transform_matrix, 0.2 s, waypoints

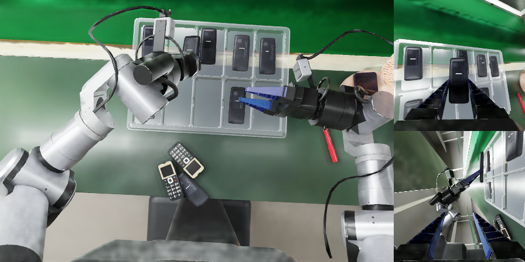R 342 -101 196, 20 98 3, -14 5 -99, 69. L 452 38 96, 51 -31 -80, -5 -94 34, 47. Camera 218 5 854, 5 0 -100, 5 -100 0
right matrix: 0.970 -0.140 0.199 0.342 -0.193 0.055 0.980 -0.101 -0.148 -0.989 0.026 0.196; gripper: 0.069
left matrix: 0.856 -0.053 0.514 0.452 0.131 -0.940 -0.314 0.038 0.500 0.336 -0.798 0.096; gripper: 0.047

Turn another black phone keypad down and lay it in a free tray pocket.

right gripper: 0.070
left matrix: 0.836 -0.036 0.548 0.472 0.065 -0.984 -0.165 0.050 0.545 0.174 -0.820 0.080; gripper: 0.030
